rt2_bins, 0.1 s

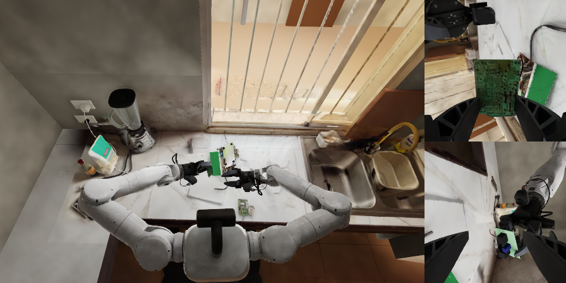R 350 -64 162, 2 97 -22, 17 22 96, 70. L 422 21 163, 35 -84 -41, -2 43 -90, 48. Camera -120 23 1229, 55 -2 -83, -3 -100 1

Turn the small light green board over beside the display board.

0 131 131 130 145 119 137 54 120 126 131 111 128 119 207
